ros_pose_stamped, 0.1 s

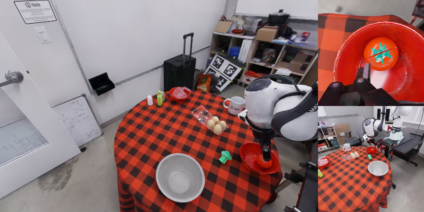R 321 -113 111, -36 -18 -92, -39 92 -3, 72. Camera 365 443 674, 58 -51 -63, -69 -73 -5
pose: {position: {x: 0.3207, y: -0.1133, z: 0.1110}, orientation: {x: 0.195, y: -0.959, z: 0.053, w: 0.197}}
gripper: {position: 0.0719}

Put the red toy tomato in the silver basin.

pose: {position: {x: 0.3257, y: -0.1108, z: 0.1124}, orientation: {x: 0.245, y: -0.950, z: 0.089, w: 0.171}}
gripper: {position: 0.0718}
